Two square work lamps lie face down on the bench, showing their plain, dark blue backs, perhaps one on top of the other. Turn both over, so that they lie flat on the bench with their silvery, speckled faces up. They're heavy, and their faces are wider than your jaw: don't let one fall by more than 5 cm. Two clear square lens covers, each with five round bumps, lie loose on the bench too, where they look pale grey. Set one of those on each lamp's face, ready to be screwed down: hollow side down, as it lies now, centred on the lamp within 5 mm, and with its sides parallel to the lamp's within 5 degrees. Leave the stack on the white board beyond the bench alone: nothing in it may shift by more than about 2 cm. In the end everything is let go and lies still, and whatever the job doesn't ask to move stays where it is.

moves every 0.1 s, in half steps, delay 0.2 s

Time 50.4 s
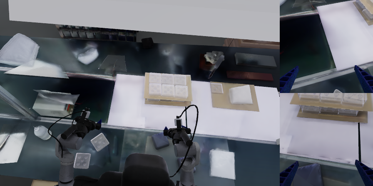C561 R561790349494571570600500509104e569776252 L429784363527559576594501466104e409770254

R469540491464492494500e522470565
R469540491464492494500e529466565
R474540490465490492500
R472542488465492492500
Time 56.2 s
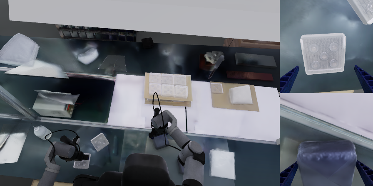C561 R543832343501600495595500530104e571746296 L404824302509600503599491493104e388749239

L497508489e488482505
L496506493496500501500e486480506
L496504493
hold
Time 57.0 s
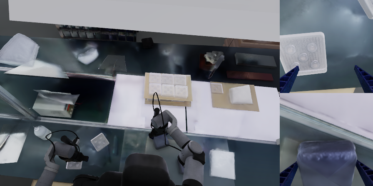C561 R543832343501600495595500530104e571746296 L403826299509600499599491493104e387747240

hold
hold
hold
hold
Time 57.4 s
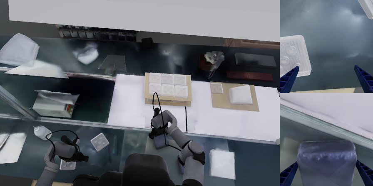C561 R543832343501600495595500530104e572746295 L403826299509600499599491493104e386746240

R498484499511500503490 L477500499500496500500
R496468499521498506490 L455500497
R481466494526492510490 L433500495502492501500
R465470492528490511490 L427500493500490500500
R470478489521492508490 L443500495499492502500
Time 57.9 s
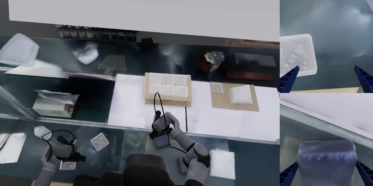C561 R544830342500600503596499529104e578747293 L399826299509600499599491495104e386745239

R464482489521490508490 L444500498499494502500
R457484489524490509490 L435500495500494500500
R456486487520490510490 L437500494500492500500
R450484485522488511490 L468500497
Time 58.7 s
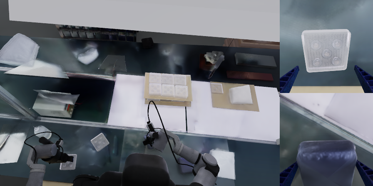C561 R526822339482591538590499544104e590753280 L379826298509600499600491503104e384742239

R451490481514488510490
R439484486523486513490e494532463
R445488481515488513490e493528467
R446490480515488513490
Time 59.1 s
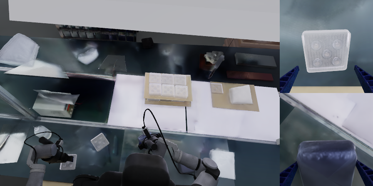C561 R515820336471582549585499552104e591757274 L379826298509600500600491503104e384742239

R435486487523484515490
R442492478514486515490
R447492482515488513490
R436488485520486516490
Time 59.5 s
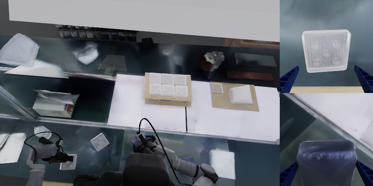C561 R504818332459572556580499560104e590762267 L379826298509600500600491503104e384742239

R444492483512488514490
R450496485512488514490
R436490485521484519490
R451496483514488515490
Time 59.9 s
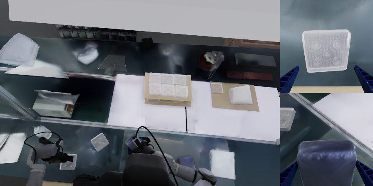C561 R493817330447561559575500567104e588766262 L379826298509600500600491503104e384742239

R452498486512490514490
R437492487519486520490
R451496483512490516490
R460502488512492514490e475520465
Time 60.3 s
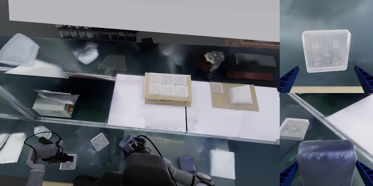C561 R482816327435546560568499574104e585769256 L379826298509600500600491503104e384742239

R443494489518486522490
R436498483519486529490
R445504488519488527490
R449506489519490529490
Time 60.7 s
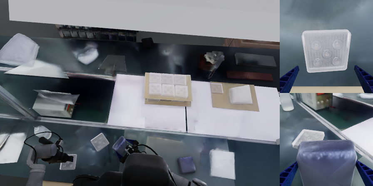C561 R471816323424529558560499580104e578774249 L379826298509600500600491503104e384742239

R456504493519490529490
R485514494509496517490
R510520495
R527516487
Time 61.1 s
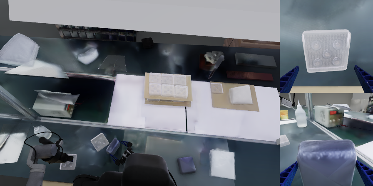C561 R461817320416506553553499585103e566778242 L379826298509600500600491503104e384742239

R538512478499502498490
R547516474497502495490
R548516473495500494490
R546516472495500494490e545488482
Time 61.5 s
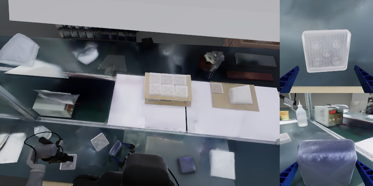C561 R466819317416505554554500584103e567778238 L379826298509600500600491503104e384742239

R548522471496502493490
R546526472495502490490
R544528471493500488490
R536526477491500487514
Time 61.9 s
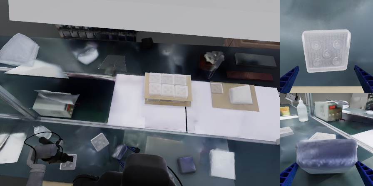C561 R474821312416509553554500584103e575776234 L379826298509600500600491503104e384742239

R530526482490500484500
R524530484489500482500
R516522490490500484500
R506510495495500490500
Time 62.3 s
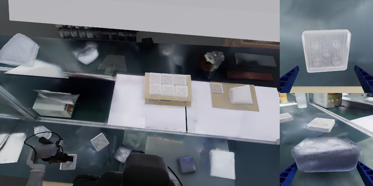C561 R483829306418523553554500584104e583773232 L379826298509600500600491503104e384742239

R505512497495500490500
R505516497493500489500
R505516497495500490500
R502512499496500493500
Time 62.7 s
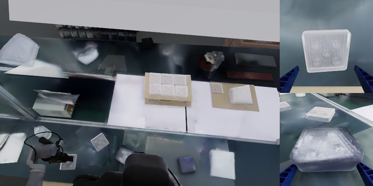C561 R485833305421533551554500584104e587771235 L379826298509600500600491503104e384742239

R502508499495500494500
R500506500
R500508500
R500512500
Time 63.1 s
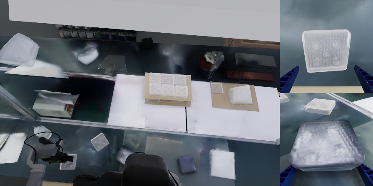C561 R486836304422539550554500584104e588770237 L379826298509600500600491503104e384742239

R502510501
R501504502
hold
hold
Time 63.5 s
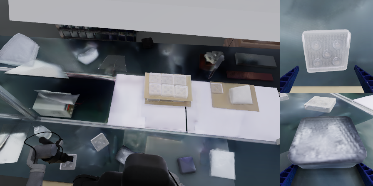C561 R486838304422539549554500584104e587771237 L379826298509600500600491503104e384742239

hold
R512500493 L500518500
R525500485 L502538501
R539488474 L502540499
R547476470 L502532501
R547476483495504496500 L501522502
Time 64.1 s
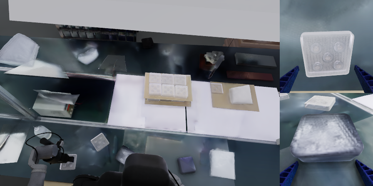C561 R490838302422539550554500584104e590769235 L379830298509600500600491503104e385744239

R547484495488510492500 L502514501
R556484500481514488500 L506506502
R565482501479514487500 L512502502
R544482501486510492500 L511500503
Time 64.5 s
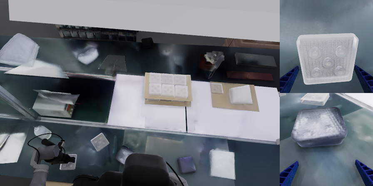C561 R501835299427546551559503581104e598763232 L379835298509600500600491503104e386746240

R544484501486510490500 L506506502
R559486499479514487500 L504510501
R548486502486510490500 L504508501
R544484501486510492500 L502506501
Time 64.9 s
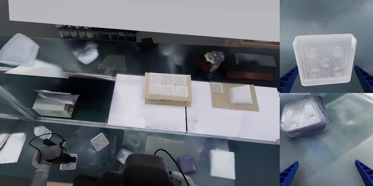C561 R513833299437560550567509574104e607755236 L381835298509600500600491503104e386746240

R561486499479514487500 L499506502
R549484504484510489500 L499504502
R546484501486510490500
R561486499481514488500e521462515
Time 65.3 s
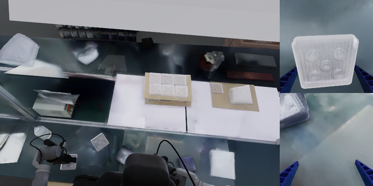C561 R524831299446570547574512567104e612748240 L381837298509600500600491503104e387747240

R549486504484512489500
R548484506486512490500
R560484501481514488500
R553486505486510490500
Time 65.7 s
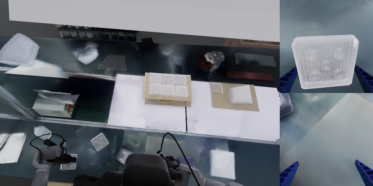C561 R535829299456579542580513558104e616741244 L381837298509600500600491503104e387747240

R550484507486510490500
R563486500479516485500
R550486507487512488500
R548486506486510490500
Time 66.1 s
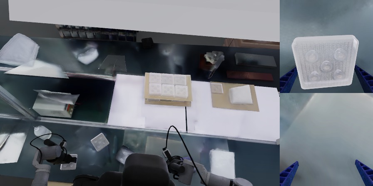C561 R546827297466588534586515549104e619733248 L381837298509600500600491503104e387747240

R563486500479514487500
R556488508487512488500
R554488508487512488500
R565488501479514487500
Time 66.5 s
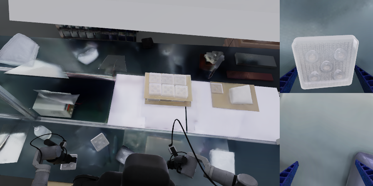C561 R559825298478595524592512537104e621725252 L381837298509600500600491503104e387747240

R557488511487512488500
R554488508487512488500
R554488500483512489500
R556488508485512487500e498498506
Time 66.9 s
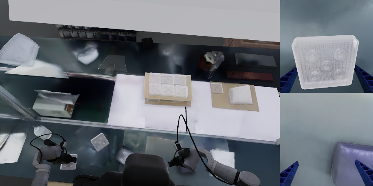C561 R570823297488598513596508527104e621721255 L381837298509600500600491503104e387747240

R532494505492508493500e499504502
R522496502493506496500
R526496497491506495500
R526494504493506494500
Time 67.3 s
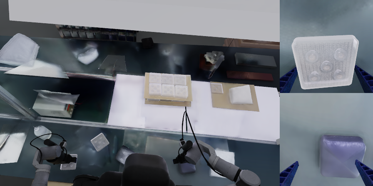C561 R579821298495600504598504520104e621721256 L381837298509600500600491503104e387747240

R520494502495504496500
R514496502495502496500
R514496502497504497500
R510498501496504499500
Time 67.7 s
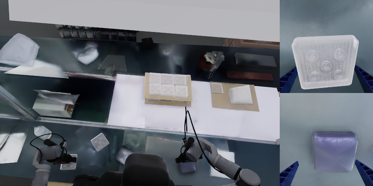C561 R583820297498600499599502516104e621720257 L381837298509600500600491503104e387747240

R513496500
R514496502497502497500
R512496502
R506498502
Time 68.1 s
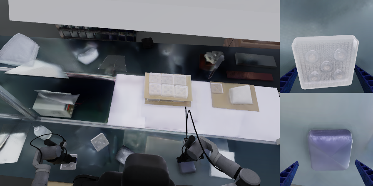C561 R586820297499600497599501514104e620720258 L381837298509600500600491503104e387747240

hold
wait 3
L500500500500500500494
L500500500500500500494
L500500500500500500488
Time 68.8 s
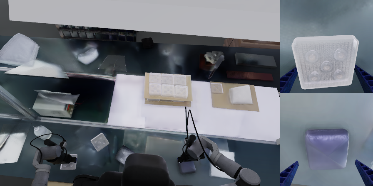C561 R587819297500600496599500513104e620720258 L381837298509600500600491503103e387747240

L500500500500500500494
L500500500500500500494
L502482501500502500494
L504464499500502500504
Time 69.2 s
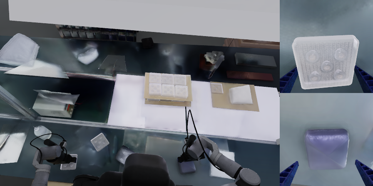C561 R587819297500600496599500513104e620720258 L381837298509600500600491503102e387747240

L523456501502504501500
L544458501500508500500
L562472502500512500500
L568484504502514501500
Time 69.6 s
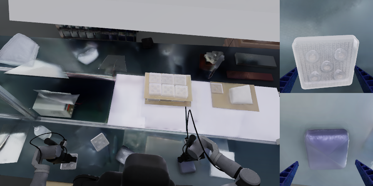C561 R587819297500600496599500513104e620720258 L383831298509600500600491502102e386745239

L568492497500512500500
L567494499500512500500
L572494503500514500500
L573494501500514500500
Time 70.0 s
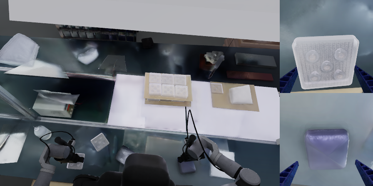C561 R587819298500600496599500513104e620720258 L398827298509600499599491493102e386745238

L572494503500514500500
L575494501500514500500
L574494503501514498500
L573494501501514498500e500504535
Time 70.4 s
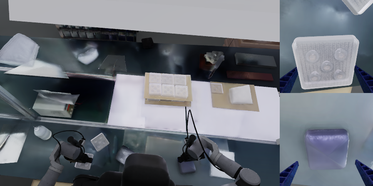C561 R587819298500600496599500513104e620720258 L412826298508600498598492483102e387748242

L572494503500514500500e498500543
L570492502500514500500
L570492502500514500500
L573494501500514500500
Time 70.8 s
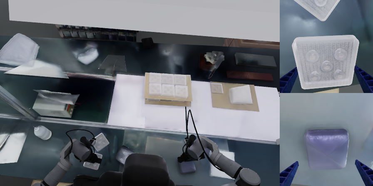C561 R587819298500600496599500513104e620720258 L427825299508600497596491475102e388751249

L572494503501514498500e511508555
L572494503501514498500e511502562
L570494502502514501500
L571494500500514500500
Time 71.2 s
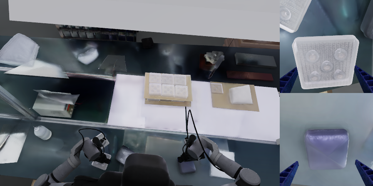C561 R587819298500600496599500513104e620720258 L441824299509600496594491466102e392755258

L573494501500514500500e531510564
L570494504500512500500e531502570
L562494502500514500500
L540496499500508500500
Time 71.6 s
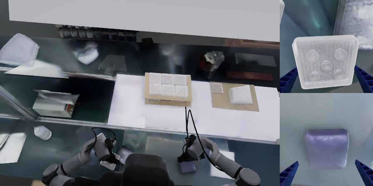C561 R587819298500600496599500513104e620720258 L456823299508600496590491457102e398758270

L533498501500506500500e515490540
L531498501499506502500e513484548
L529498502501506502500
L525498499500504500500
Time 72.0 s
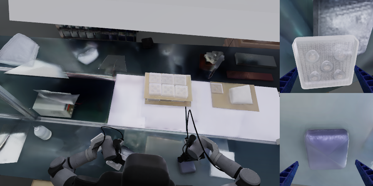C561 R587819298500600496599500513104e620720258 L466823299508600495587491452102e403758278

L521498500500504500500e507484531
L514498502e502474536
L510500503
L510500501500502500500
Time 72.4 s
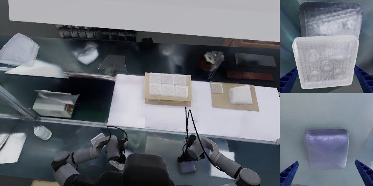C561 R587819298500600496599500513104e620720258 L471822299508600495586491449102e406756285

L511500499e503482524
L508498500500502500500e502476530
L508498502
L504500501
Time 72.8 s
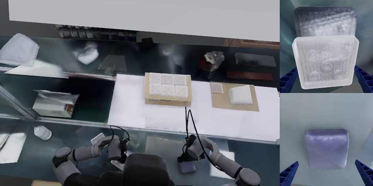C561 R587819298500600496599500513104e620720258 L473822300508600495585491448102e407754289

hold
hold
hold
R500524506498502499500 L510504516500502500490
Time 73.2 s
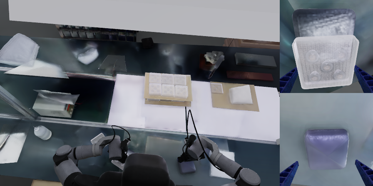C561 R587819298500600496599500513104e620720258 L474822300508600495585491447102e408753291

R500550513 L520508531
R500548506 L526508537
R501534498 L525508537e528486533
R499528496 L515510521e515482527
R499526496 L501512511
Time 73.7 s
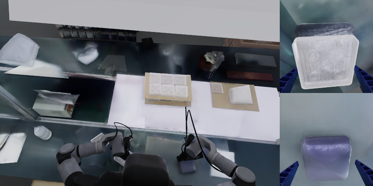C561 R587826300500600496599500513104e619725260 L478823305508600495584491447102e412753294

R499522496 L496512499
R499520496 L500510500
R499516496 L501506498500502500514
R499512496
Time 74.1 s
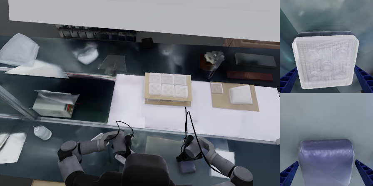C561 R587831300500600496599500513104e618728261 L479825308508600495584491447102e413751297

R499508496 L501494498e499486510
R501504496 L500488500e498482514
R501504496498500499460 L499474502
R501504496498500499460 L501466498
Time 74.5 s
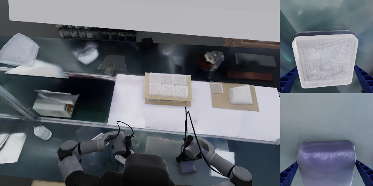C561 R587832299500600496599500513104e617729261 L479826307508600495584491446103e413750297

R501504496498500499460 L502458501
R501504496498500499460 L501460502
R501504496498500499460 L501466502
R501504496 L500474500e499470518
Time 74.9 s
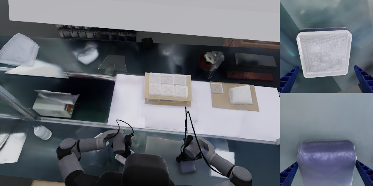C561 R587832299500600495599500513103e617729261 L479818307507600495584491446103e413746300

R501504496 L500478500e498466520
R501504496 L499482502
R501504496 L500486500
R501504496 L500488500
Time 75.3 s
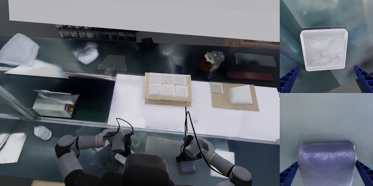C561 R587832299500600495599500513103e617729261 L479813307508600495584491446103e412742302

R501504496 L500488500
R501504496 L500488500e500476513
R501504496 L500488500e500472515
R501504496 L499492502
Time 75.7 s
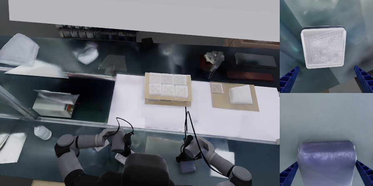C561 R587832299500600495599500513103e617729261 L479811307508600495584491446103e412740303

R501504496
R501504496
R501504496
R501504496
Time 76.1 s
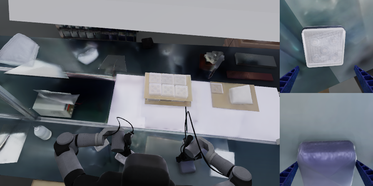C561 R587832299500600495599500513103e618728260 L479810308508600495584491446103e411737304

R501504496
R501504496
R501504496
R501504496
R501504496
R501504496
R501504496
R501504496
R499488498513500500490 L480508513500504500500
R496470499523500501490 L460514523499508502500
R482466505526496504490 L443520531499508502500
R467474511527494506490 L440520532500510500500
R469482507524494505490 L448518528499508502500
R466484509522494504490 L450518529500508500500
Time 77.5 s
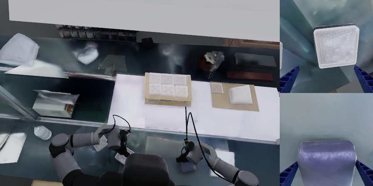C561 R585827301500599511599499513103e621723255 L471812312507600495580491440103e406734302

R458484515524492505490 L445520531500510500500
R456486516523492507490 L443520529499508502500
R452486515523494507490 L445520530498508499500
R448486520525492506490 L440522532498510499500
